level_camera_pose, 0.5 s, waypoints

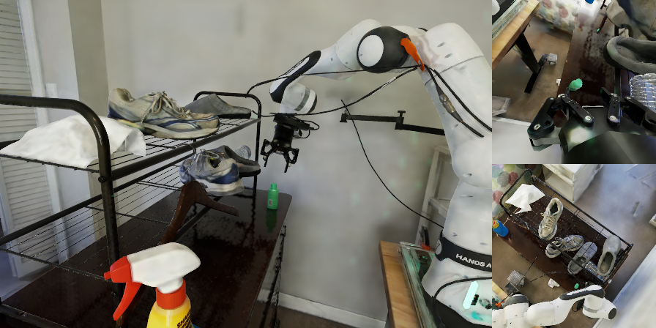R 126 297 981, -23 79 -57, -97 -21 9, 72. Camera 443, 1 28 96, 100 -5 0
R531574495477579443403479509072

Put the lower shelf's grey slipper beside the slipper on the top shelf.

R533560484467590470422456456071
